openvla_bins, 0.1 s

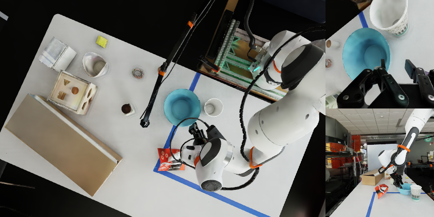R 155 88 1202, -2 -50 87, 61 68 41, 45. Camera 1318, 0 -5 -100

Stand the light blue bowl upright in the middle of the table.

128 128 128 128 128 128 128
